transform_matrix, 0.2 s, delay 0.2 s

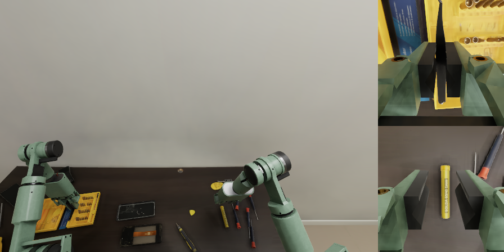R 496 -148 114, 33 4 -94, 10 -100 -1, 25. L 513 502 39, 1 -5 -100, 12 -99 5, 8. Base. Camera 100 2 793, 80 0 -61, 0 -100 1
right matrix: 0.937 0.097 0.335 0.496 0.089 -0.995 0.039 -0.148 0.337 -0.007 -0.941 0.114; gripper: 0.025
left matrix: 0.993 0.119 0.012 0.513 0.120 -0.991 -0.054 0.502 0.006 0.055 -0.998 0.039; gripper: 0.008
base: 0.000 0.000 0.000

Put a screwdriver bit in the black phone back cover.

right matrix: 0.938 0.096 0.334 0.496 0.088 -0.995 0.039 -0.148 0.336 -0.007 -0.942 0.114; gripper: 0.024
left matrix: 0.991 0.130 0.011 0.513 0.130 -0.990 -0.054 0.500 0.004 0.055 -0.998 0.032; gripper: 0.023
